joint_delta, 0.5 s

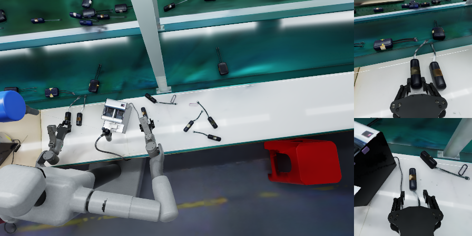R joints 1 84 -39 -111 69 11 0, 415 -302 82, 65 35 -67, 48 -88 1, 50. L joints 44 10 13 -126 -11 18 25, 328 216 44, 86 11 -49, 13 -99 0, 27. Camera 278 -523 1412, 14 2 -99, 16 -99 0

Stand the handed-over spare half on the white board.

R441474556512477505504501 L510493506516506475505473
